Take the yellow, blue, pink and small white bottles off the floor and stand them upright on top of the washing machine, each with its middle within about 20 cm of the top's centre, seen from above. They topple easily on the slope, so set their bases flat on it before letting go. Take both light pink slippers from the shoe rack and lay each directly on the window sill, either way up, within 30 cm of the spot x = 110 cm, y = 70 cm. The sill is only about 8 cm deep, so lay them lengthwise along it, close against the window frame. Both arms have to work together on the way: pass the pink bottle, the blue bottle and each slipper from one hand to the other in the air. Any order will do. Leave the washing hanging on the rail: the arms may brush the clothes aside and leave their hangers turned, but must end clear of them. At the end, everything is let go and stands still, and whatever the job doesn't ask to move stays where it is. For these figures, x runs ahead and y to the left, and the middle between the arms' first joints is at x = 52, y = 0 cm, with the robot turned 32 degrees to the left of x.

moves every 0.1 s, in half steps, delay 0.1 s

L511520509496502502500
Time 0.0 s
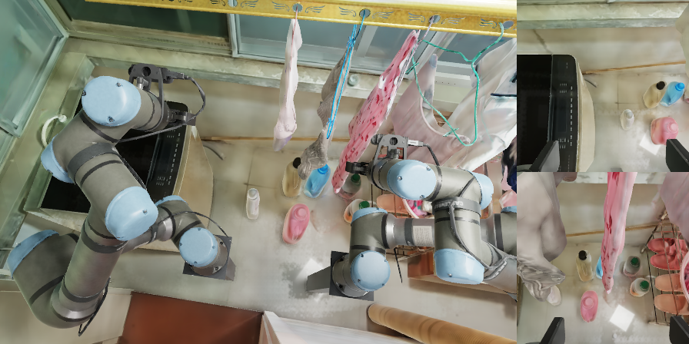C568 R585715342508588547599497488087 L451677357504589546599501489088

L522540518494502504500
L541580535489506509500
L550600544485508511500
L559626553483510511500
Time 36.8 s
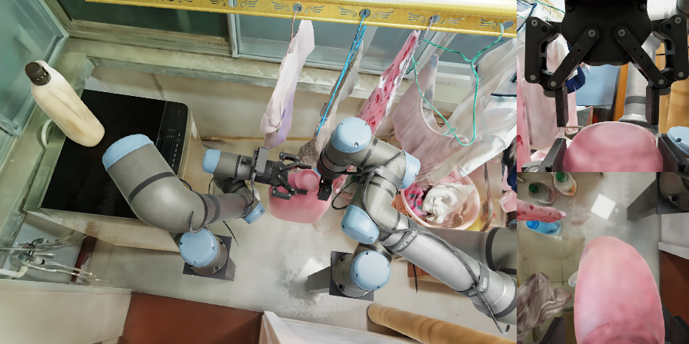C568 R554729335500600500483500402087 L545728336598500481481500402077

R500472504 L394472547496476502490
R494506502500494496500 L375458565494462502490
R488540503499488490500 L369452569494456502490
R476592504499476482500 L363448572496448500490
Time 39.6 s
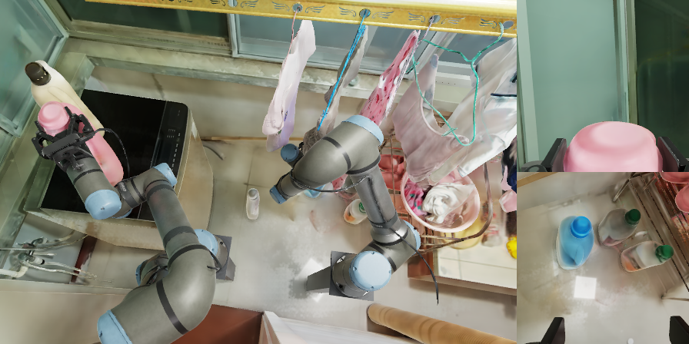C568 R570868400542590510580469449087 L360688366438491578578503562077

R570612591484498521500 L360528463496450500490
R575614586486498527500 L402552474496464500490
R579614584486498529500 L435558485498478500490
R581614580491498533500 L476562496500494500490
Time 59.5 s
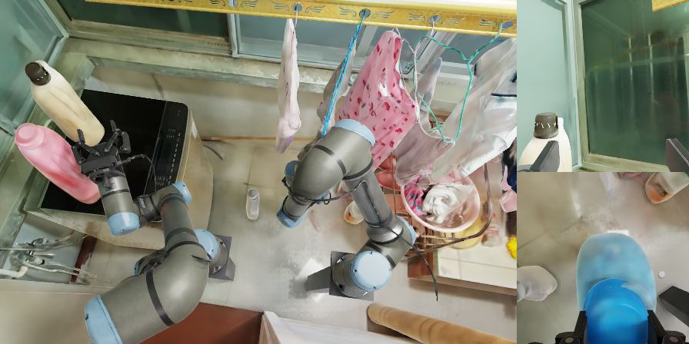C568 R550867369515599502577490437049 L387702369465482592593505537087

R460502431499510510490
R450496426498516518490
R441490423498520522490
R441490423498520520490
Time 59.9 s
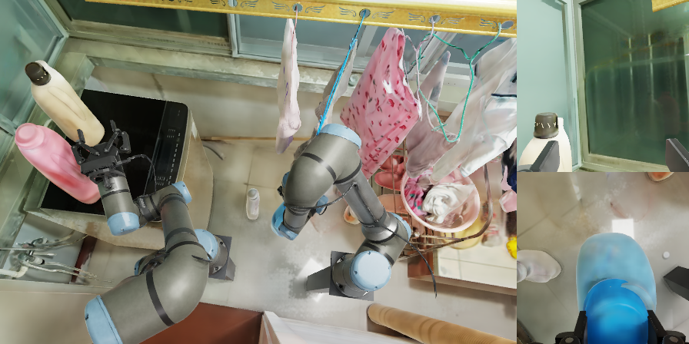C568 R542867356508600501573495432049 L387702369465482592593505537087

R436468431499520508490 L523498508502510500500
R429444438498520496490 L546496516502520502500
R426408452495522488490 L589494529504536502500
R431392464491526489490 L615492535502546504500
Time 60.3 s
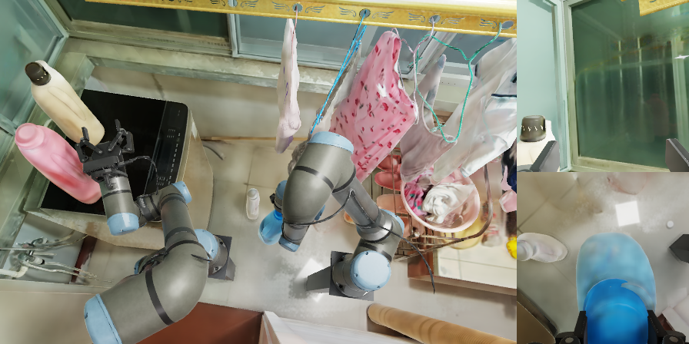C568 R532862345503600499565498424049 L391701370470481593595504532087

R444372473491528491490 L645494536502558504500
R454362474493528491490 L653496531502562506500
R470354472495528492490 L660502523502564504500
R474350474496528494490 L662506517502562504500
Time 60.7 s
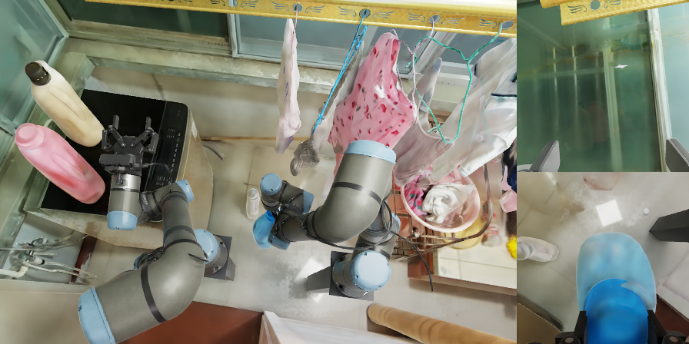C568 R521838339510599493549489414049 L418700376507479597600507494087

R488350473498526496490 L663514505500562504500
R494348474500526496490 L662518499499562506500
R510348477500526498490 L659524487497562506500
R516348479500528500490 L659526481496562504500
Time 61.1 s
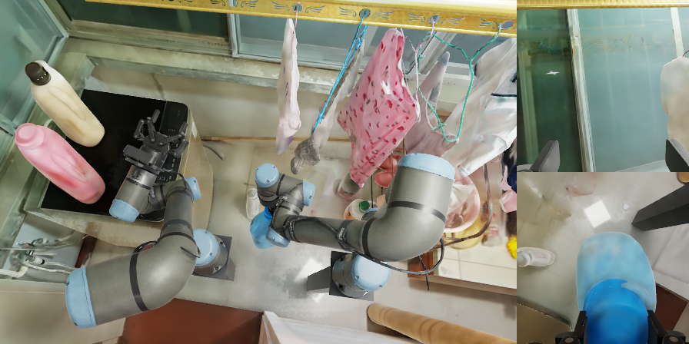C568 R520811334512599489534486407049 L447703377544479587590510457087

R529350482498528502490 L656530471496562504500
R535352483500528500490 L656534465496564504500
R543354488500528502490 L653538457495562506500
R547356490500528502490 L650540451495562506500
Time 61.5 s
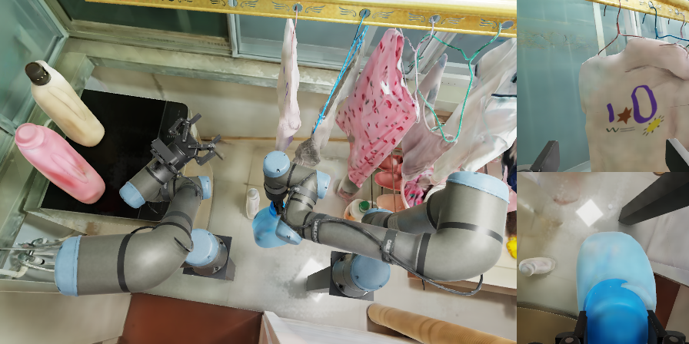C568 R525784331509599487517486402049 L475708372575483564566511426087

R554358494502528504490 L646542444493560507500
R558358495502526502490 L642546440493560507500
R565360505506526503490 L639548432493558507500
R567362512510526505490 L635552429493558509500
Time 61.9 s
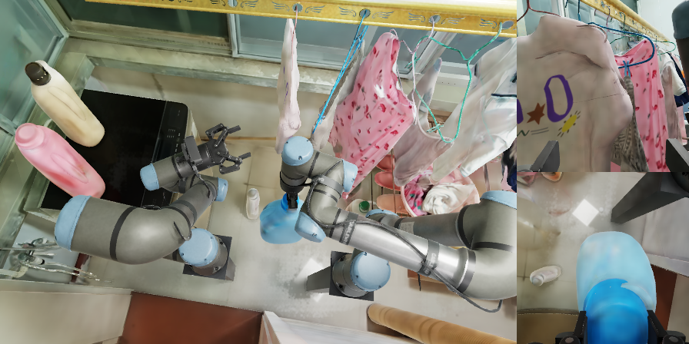C568 R535758329506599487500487401049 L502716362594489532533510406087

R566374521514524505490 L630554421491554509500
R562384525518520504490 L626556419489550511500
R548414524514516503490 L614556418489542511500
R538436519512512503490 L600554423491536511500
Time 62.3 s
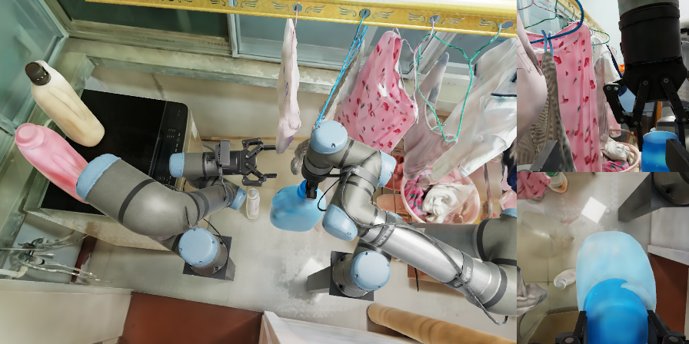C568 R547736333502600496486496401049 L525725348600495500500505400087

R517472511506506501490 L571544440493526509500
R506486505 L552532455497520506500
L524516478498508504500
L511508491
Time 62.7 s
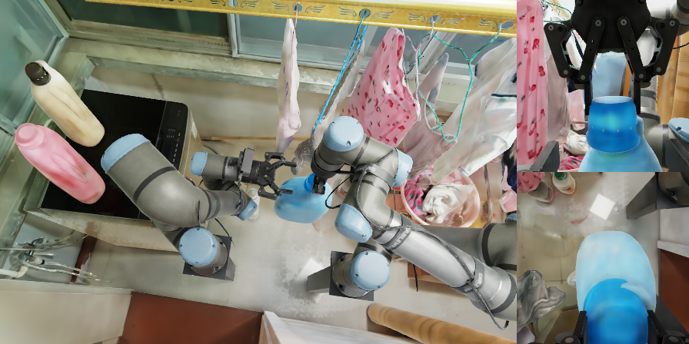C568 R550730335500600500483500402049 L538732337599500483483500401087

hold
hold
hold
hold
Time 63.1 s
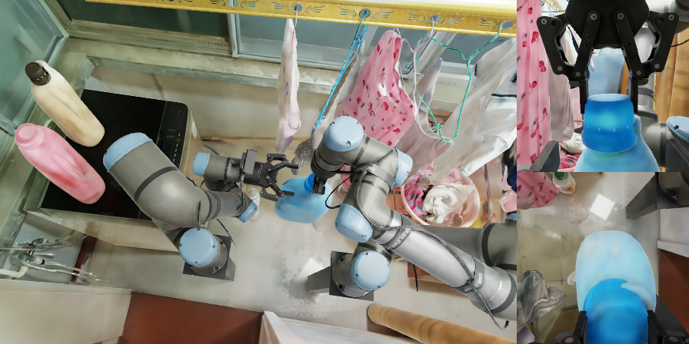C568 R550730335500600500483500402049 L538733337599500483483500401087

hold
hold
hold
hold
